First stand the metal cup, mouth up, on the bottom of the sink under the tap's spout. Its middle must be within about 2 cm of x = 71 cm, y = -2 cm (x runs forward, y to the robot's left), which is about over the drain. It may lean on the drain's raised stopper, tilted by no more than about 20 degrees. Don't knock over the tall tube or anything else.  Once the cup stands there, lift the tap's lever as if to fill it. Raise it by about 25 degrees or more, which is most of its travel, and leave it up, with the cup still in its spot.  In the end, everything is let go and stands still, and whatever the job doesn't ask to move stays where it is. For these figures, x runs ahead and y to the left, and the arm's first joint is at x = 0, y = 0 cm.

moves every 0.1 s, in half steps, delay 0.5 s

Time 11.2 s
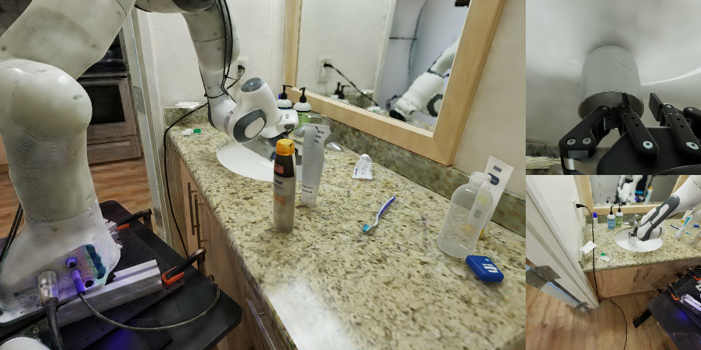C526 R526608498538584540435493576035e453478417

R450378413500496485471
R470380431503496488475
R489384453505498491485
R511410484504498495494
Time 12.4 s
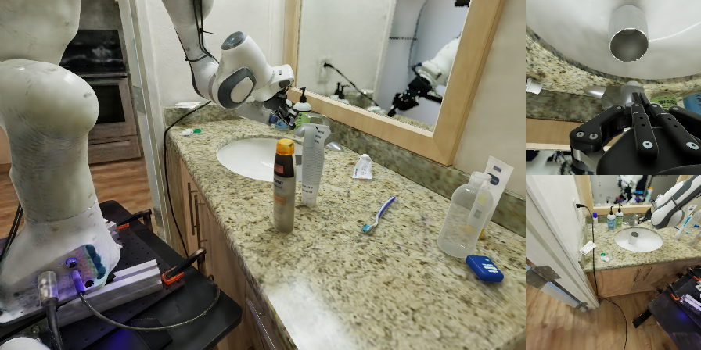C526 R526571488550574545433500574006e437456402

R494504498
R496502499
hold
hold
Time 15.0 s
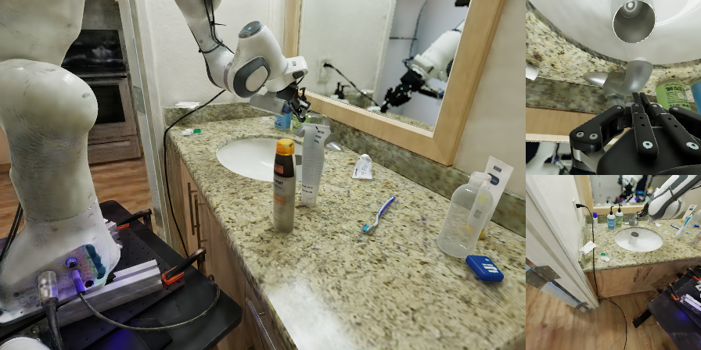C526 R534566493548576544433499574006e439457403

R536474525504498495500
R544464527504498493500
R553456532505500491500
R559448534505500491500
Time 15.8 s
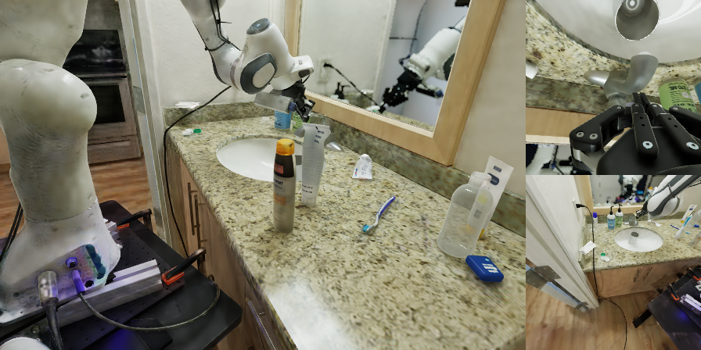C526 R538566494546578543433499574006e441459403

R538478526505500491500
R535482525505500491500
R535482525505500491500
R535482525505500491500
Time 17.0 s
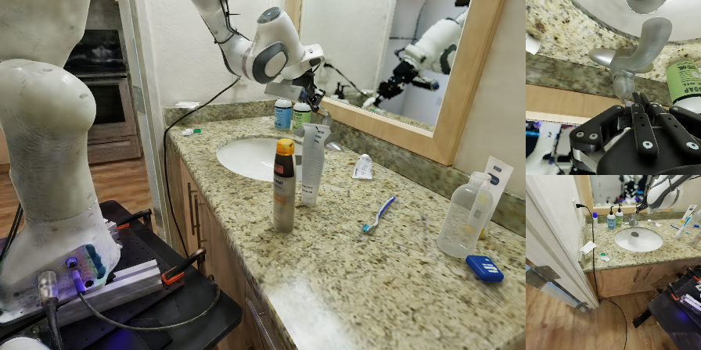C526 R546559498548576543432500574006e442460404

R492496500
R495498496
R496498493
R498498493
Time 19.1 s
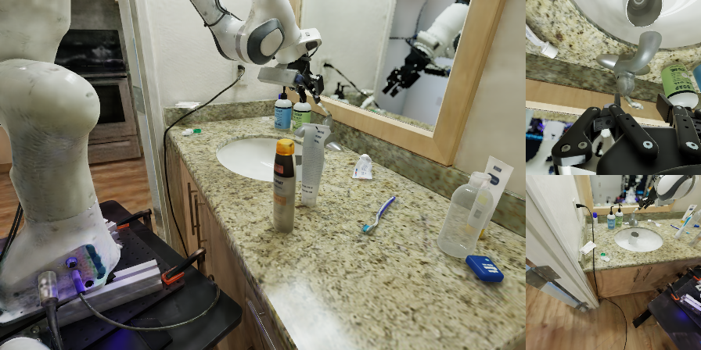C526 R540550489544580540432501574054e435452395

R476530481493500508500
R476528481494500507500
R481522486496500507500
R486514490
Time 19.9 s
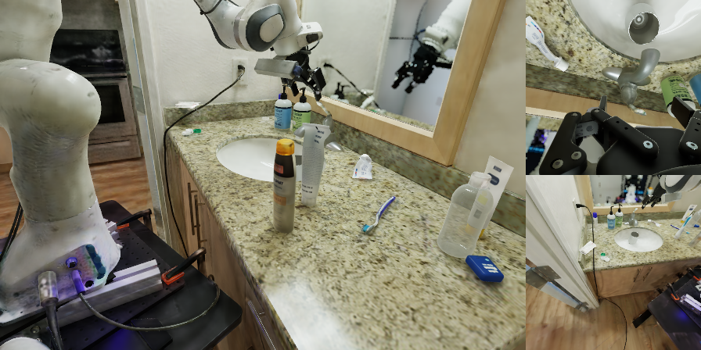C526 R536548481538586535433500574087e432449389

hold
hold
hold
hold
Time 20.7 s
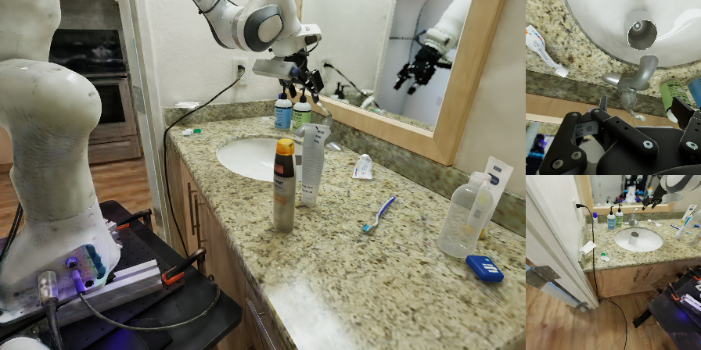C526 R534549480537587534433499574087e431448388

hold
hold
hold
hold
hold
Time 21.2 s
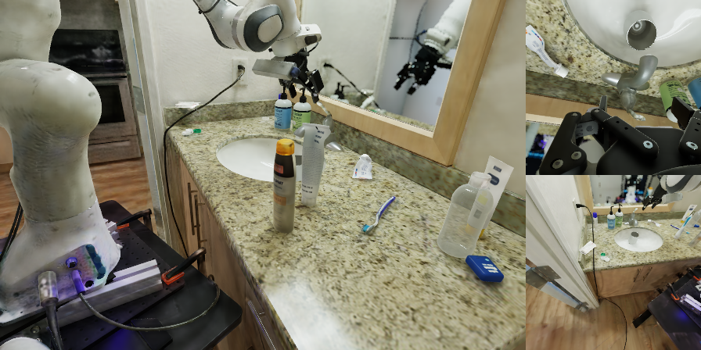C526 R534549480537587534433499574087e431448388

hold
hold
hold
hold
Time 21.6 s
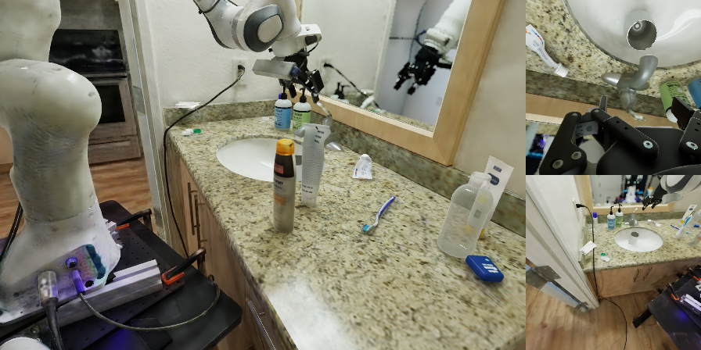C526 R534549480537587534433499574087e431448388

done
